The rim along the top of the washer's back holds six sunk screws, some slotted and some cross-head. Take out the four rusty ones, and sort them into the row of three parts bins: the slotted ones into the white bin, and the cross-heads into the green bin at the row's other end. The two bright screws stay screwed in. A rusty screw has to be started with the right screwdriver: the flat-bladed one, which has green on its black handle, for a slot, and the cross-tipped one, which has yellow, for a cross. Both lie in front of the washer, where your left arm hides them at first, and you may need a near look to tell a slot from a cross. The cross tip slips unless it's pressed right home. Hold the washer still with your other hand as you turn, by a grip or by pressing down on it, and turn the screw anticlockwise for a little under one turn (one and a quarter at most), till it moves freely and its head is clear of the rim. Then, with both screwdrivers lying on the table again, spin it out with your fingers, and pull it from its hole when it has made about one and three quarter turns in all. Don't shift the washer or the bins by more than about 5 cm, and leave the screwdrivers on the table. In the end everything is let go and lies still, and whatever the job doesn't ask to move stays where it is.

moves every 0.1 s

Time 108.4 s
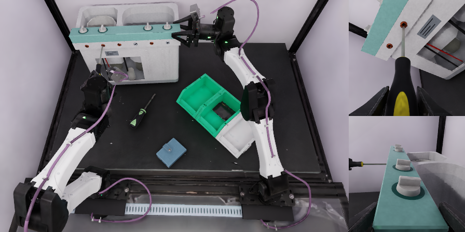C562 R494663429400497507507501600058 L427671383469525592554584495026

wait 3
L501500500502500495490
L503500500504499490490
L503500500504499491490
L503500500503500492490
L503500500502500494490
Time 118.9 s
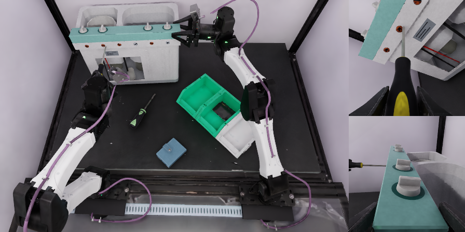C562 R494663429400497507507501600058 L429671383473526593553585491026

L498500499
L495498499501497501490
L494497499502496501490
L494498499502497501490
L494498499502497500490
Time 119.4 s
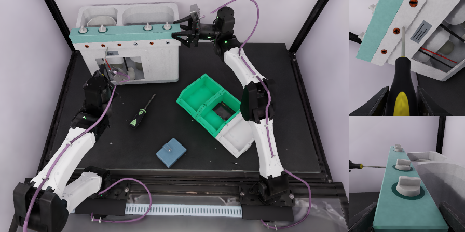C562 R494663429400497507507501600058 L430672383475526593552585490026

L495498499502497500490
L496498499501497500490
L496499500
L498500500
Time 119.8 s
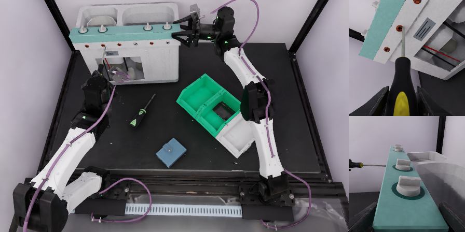C562 R494663429400497507507501600058 L428671383472526593552585492026

hold
hold
hold
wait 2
L501504499502499499490
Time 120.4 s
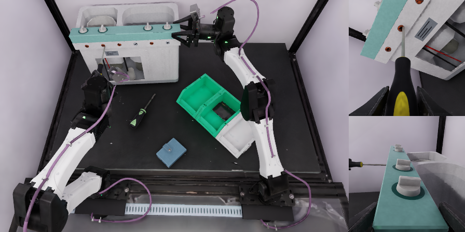C562 R494663429400497507507501600058 L428671383472525593552585493026

L502506497504497498490
L502509496506496498490
L502507495506496497490
L498502497506496495490
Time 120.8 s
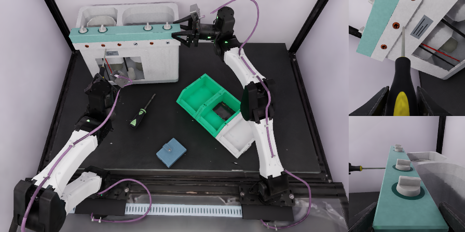C562 R494663429400497507507501600058 L429674382470523593552585496026

L496498498505497493490
L496498499504498493490
L497500499502499495490
L499502499501499497490
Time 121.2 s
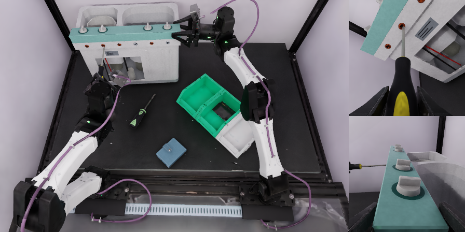C562 R494663429400497507507501600058 L429673382469520593555583500026

L499503499
L499503499
L499503499
L499503499
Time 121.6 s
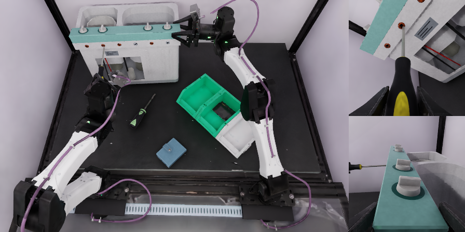C562 R494663429400497507507501600058 L429674382469520593556583501026

hold
hold
hold
hold
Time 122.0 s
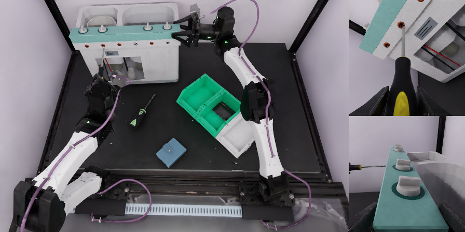C562 R494663429400497507507501600058 L429674382469520593557582501026

L499498502
L498496504
L498496504
L499496504
L502496504
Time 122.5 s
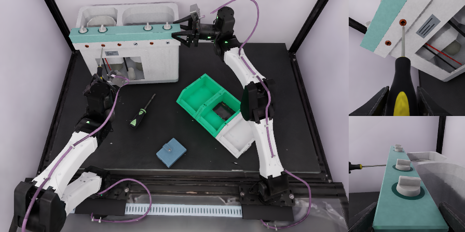C562 R494663429400497507507501600058 L428674382468521592557582502026

L502496504
L502496504
L502496504
L502495503
L503494502
L502493502
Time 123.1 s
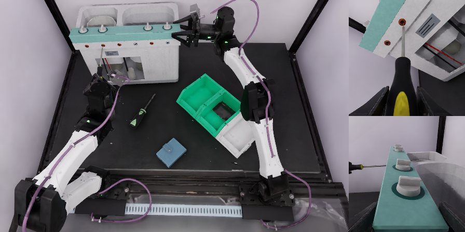C562 R494663429400497507507501600058 L428674382468521592557582502026

L502495501
L502498501
L501501500
hold
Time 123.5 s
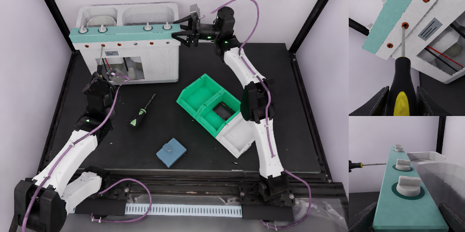C562 R494663429400497507507501600058 L428672383468520593557582502026

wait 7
L500501501
L501501502
L501501504
L501499506499499500490
L501497505
L500497504
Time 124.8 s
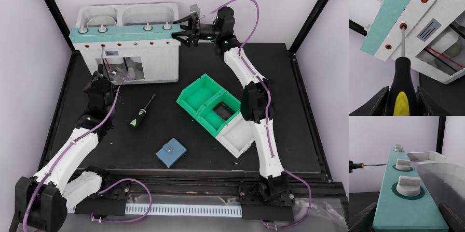C562 R494663429400497507507501600058 L428673384468521592557582501026

L500499502
hold
hold
L499500502500500499509
L498500503501501499500
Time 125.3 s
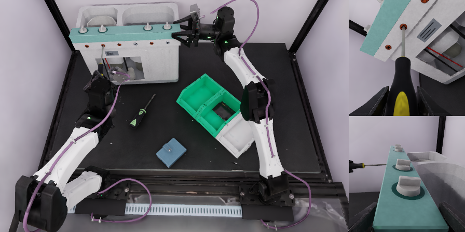C562 R494663429400497507507501600058 L428673384468521592557582501027

L498500503504505500500
L499500502507509500500
L501500501509512500500
L504498502511514500500
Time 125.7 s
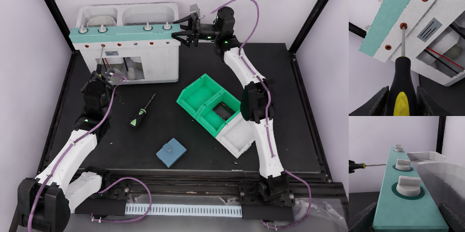C562 R494663429400497507507501600058 L426674385472519594557582501027

L507496502512516500500
L509494502514518500500
L512492501515520500500
L515490501515521500500
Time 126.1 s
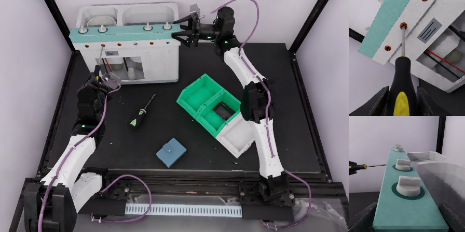C562 R494663429400497507507501600058 L424676385480513597557582501027

L518487501516522500500
L521485500517523500500
L521484500515520501500
L521483499513517501500
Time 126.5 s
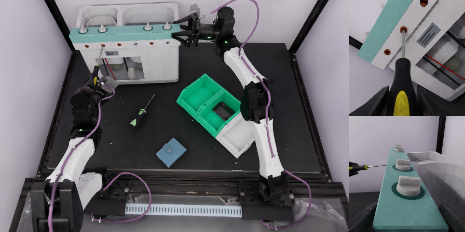C562 R494663429400497507507501600058 L422677385489506599558581501027

L522482499511514501500
L522482499510513501500
L521483499509512501500
L520483499509512501500
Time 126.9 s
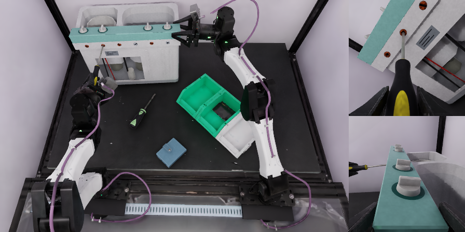C562 R494663429400497507507501600058 L423677385491505599558581501027

L520483499506508501500
L519483499504504501500
L519484499504504501500
L515485500503504501500
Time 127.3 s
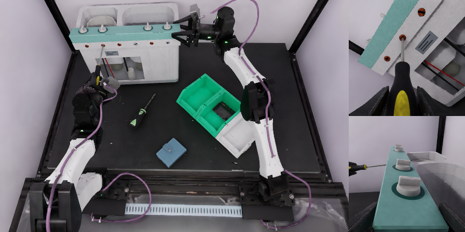C562 R494663429400497507507501600058 L425675385492504600558581502027

L510488500503504501500
L509489500503504501500
L509489500503504501500
L509489500503504500500
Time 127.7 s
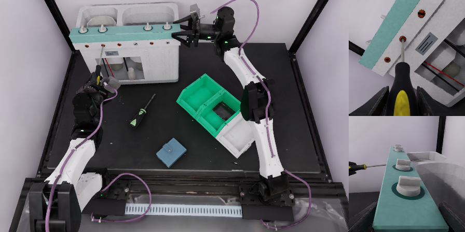C562 R494663429400497507507501600058 L426675385492504600558582501027

L508490500503503500500
L507491501503503500500
L505494501502502500500
L503495501
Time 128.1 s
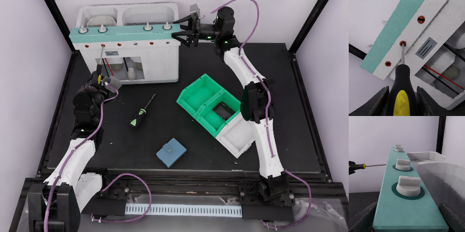C562 R494663429400497507507501600058 L427674385493503600558582501027

L502495501
L502496501
L502496501
L501496501
L501496501
L501497501
L501497501
L501497501
L501497501
L500497501
L500497501
L500497501
L500497501
L503496501503505500500
L505495501505509500500
L505495501505509500500
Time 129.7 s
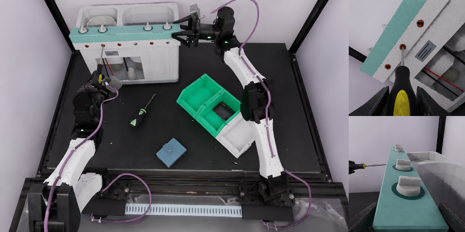C562 R494663429400497507507501600058 L428673385497502600558582500027

L506496501505508500500
L505496500505505500500
L503498500504503500500
hold
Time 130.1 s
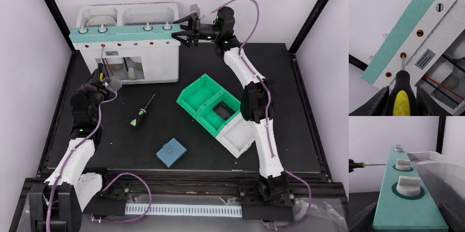C562 R494663429400497507507501600058 L430671385503499600558582500027

L498503499
L496504499498495500500
L495507499495491500500
L493509499494490500500
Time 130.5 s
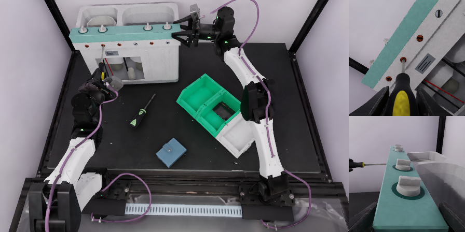C562 R494663429400497507507501600058 L431670385503497600557582500027

L491508499494491500500
L490509499494492500500
L490509499494493500500
L490509499495493500500
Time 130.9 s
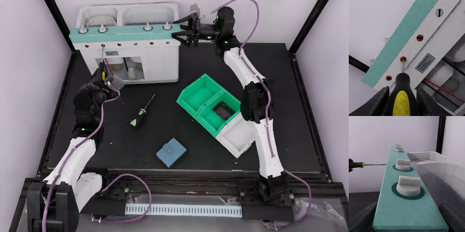C562 R494663429400497507507501600058 L432670385501498600557582501027

L489509499495494500500
L490509499495494500500
L491508499496495500500
L495506500497497500500
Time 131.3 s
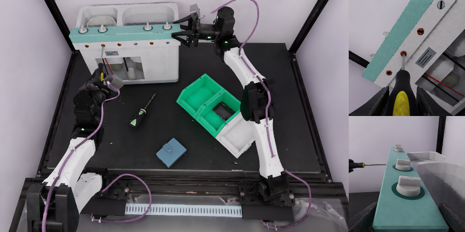C562 R494663429400497507507501600058 L430671385497501600557582501027

L497505500
L499504500
L500503500
L500502500
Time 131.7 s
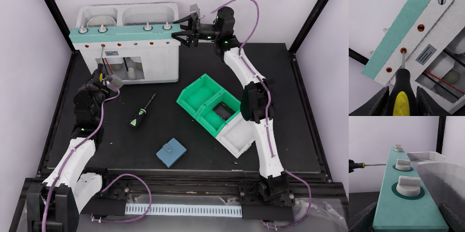C562 R494663429400497507507501600058 L429672385496502600557582501027

L501502500
L502501500
L502501500
L502501500
L502501500
L502501500
L502500500
L502501500
hold
L500501501501501496490
L498501501502502492490
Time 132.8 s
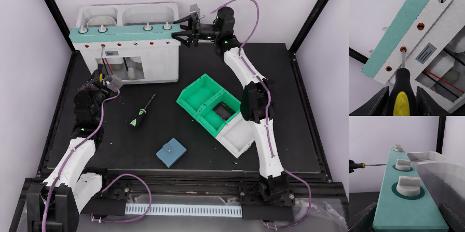C562 R494663429400497507507501600058 L429672385495502600558582501027

L498501501503502471490
L499501501504502451490
L499501500505501435490
L499501500505501427490
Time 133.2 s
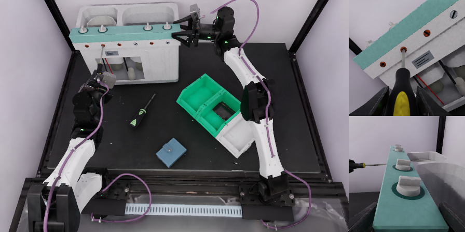C562 R494663429400497507507501600058 L429672385497502600579561502026

L499500500506501422490
L499501500506501419490
L499500500506501415490
L499499499506501414490
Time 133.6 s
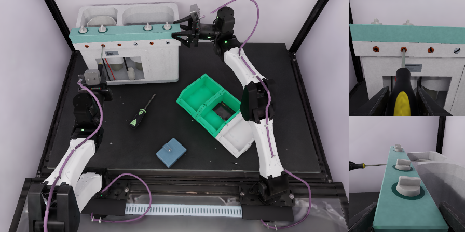C562 R494663429400497507507501600058 L429672385497500600600491503026

L499499499506501414490
L499499499506500412490
L499499500506500412490
L498500500506500411490
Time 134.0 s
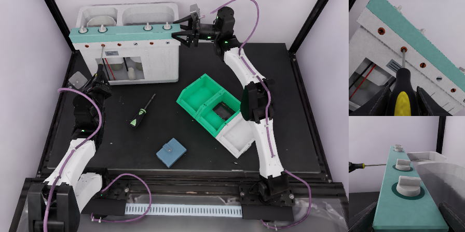C562 R494663429400497507507501600058 L429672385497499600570429502026

L497500500506499410490
L497499500506499409490
L497499499506499409490
L497499500506499406490
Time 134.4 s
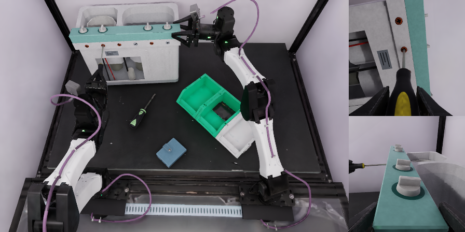C562 R494663429400497507507501600058 L429672385496499600510400499026

L497500500505499425490
L497500500503498446490
L497500495502498471490
L497500492501498489490
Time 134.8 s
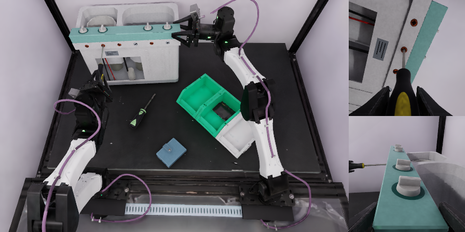C562 R494663429400497507507501600058 L429672385495499600468405497026

L497501490501498499490
L497502487500497505490
L497502485500497508490
L497504485500497511490
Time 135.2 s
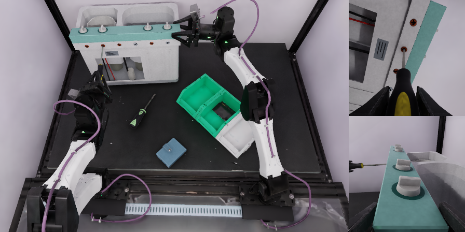C562 R494663428400497507507501600058 L429672383494499600471404497026

L497505488500497513490
L498507497499498533490
L499508500497498552490
L500506500497498568490
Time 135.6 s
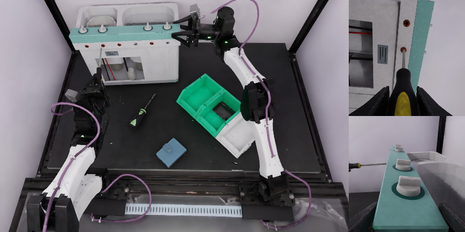C562 R494663428400497507507501600058 L429673381493499600498400499026

L500502500498498576490
L501500500498499580490
L501498499499500582490
L501497500499500583490
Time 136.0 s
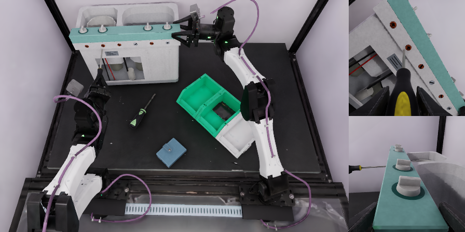C562 R494663428400497507507501600058 L428674381494500600564423504026

L501497500499500584490
L501497500499501584490
L501497500499501584490
L501497500498500584490
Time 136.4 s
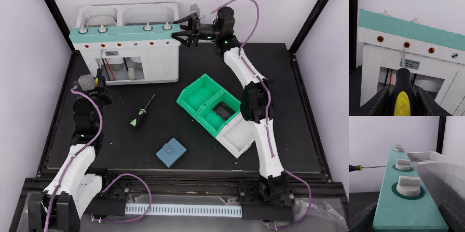C562 R494663428400497507507501600058 L428674381496501600599489504026

L502497501498500584490
L502497501498500584490
L501495501498501584490
L502494501498501584490
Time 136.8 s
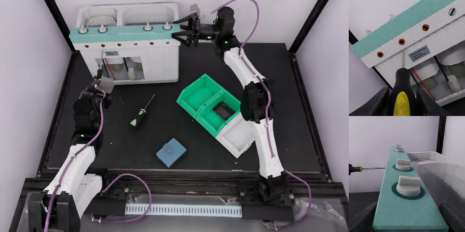C562 R494663428400497507507501600058 L428676381496503600579561501026

L502492502498501584490
L501489502500501562490
L501487502502501540490
L501486501504501521490
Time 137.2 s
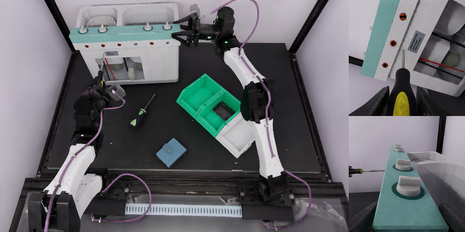C562 R494663428400497507507501600058 L429677381496506600534594496026

L501485501505501510490
L501485501505500505490
L501485501505500503490
L501485501505500501490
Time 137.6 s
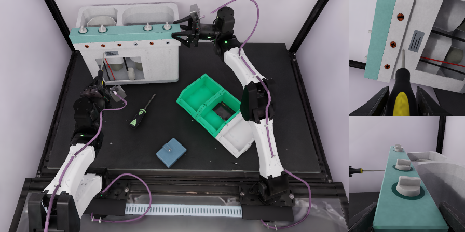C562 R494663428400497507507501600058 L429676382496506600527596496026

L499486501505500500490
L499489501504500499490
L500493500
L501496500
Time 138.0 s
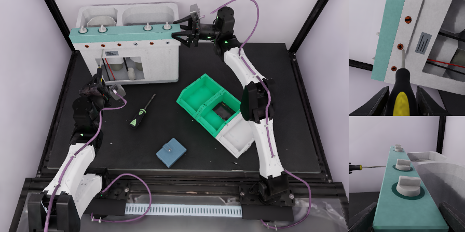C562 R494663428400497507507501600058 L429674382496502600527596499026

hold
hold
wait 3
L501500501499500505490
L500498502499500511490
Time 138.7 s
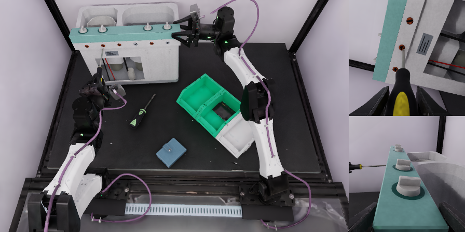C562 R494663428400497507507501600058 L429673382496501600526597500026

L500497502499500516490
L499498503499500519490
L500502502498500515490
L500504501498500511490
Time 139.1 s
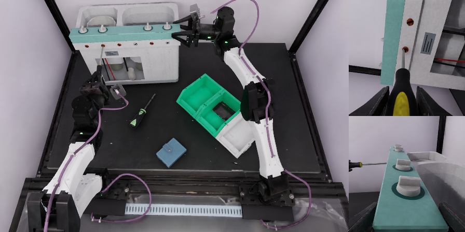C562 R494663428400497507507501600058 L429671382497501600513599500026

L499503500498499506490
L499503500499499504490
L499503500499499503490
L499503500499499503490
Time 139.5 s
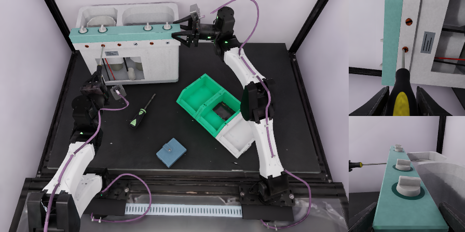C562 R494663428400497507507501600058 L429671383497501600510599500026

L499503500
L499503500
L498503500
L498503500
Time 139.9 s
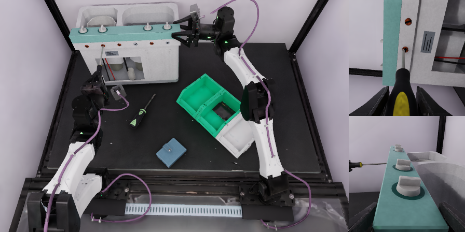C562 R494663428400497507507501600058 L429671383497501600508600500026

L499503500
L500503500
L500503500
L498503500
L499504501498500499490
L499505502
L500502505
L501499507
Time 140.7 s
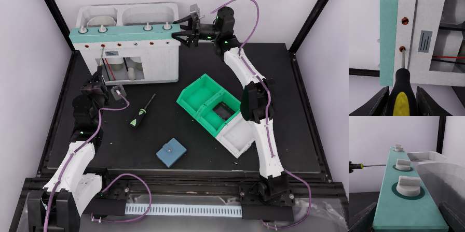C562 R494663428400497507507501600058 L429672383496502600508600498026

L500497506
L500497504
L500498502
L500499500
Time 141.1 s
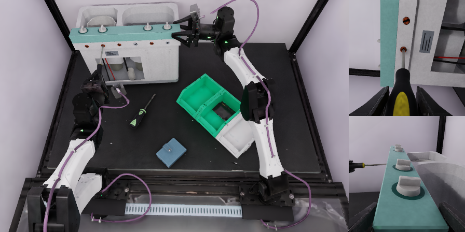C562 R494663428400497507507501600058 L429672384496502600508600498026

hold
L500500501501500496490
L499502501502500492490
L499502501503501470490
L499501500504501449490
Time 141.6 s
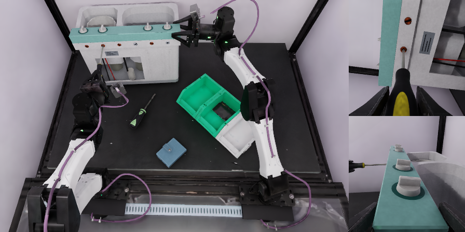C562 R494663428400497507507501600058 L429672384496502600519598499026

L499499499506501432490
L499499499506500423490
L499500499507500417490
L499499499507500413490
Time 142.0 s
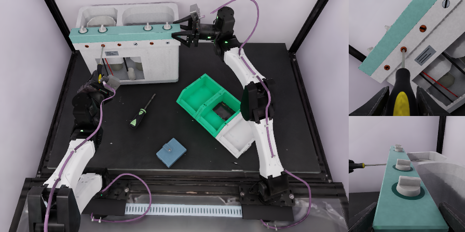C562 R494663428400497507507501600058 L429672384497501600571570501026

L500499499507500410490
L499498499507500407490
L499498499507499405490
L498498499507499402490
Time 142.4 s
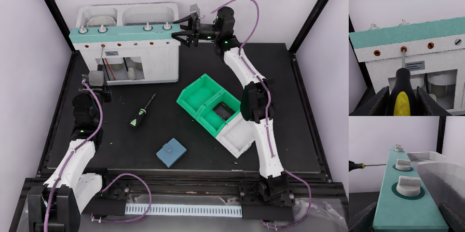C562 R494663428400497507507501600058 L429672384497500600600506503026

L497498499507498402490
L497499499506498404490
L496499499506498405490
L496499499506498407490
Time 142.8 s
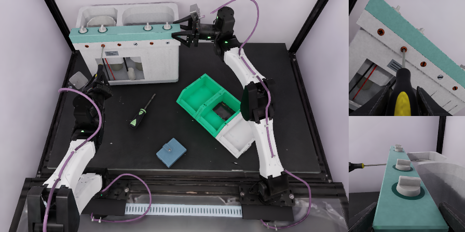C562 R494663428400497507507501600058 L429672384496500600572431503026

L496499499506498408490
L496500499505498409490
L496500499505498411490
L496501499504498412490
